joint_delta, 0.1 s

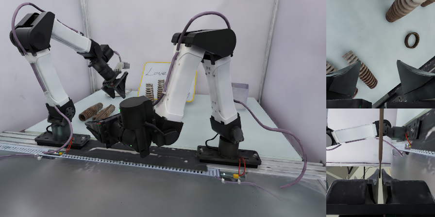R joints 127 107 37 65 73 91, -118 101 153, 58 81 -3, 5 -7 -100, 4. L joints -13 77 52 -34 22 11, 278 182 118, 38 -48 -79, -55 -81 22, 82. Camera -598 -197 403, 92 17 -36, 18 -98 0

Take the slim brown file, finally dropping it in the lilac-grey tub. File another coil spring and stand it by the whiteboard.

R500500500500500500496 L507578581364428449501
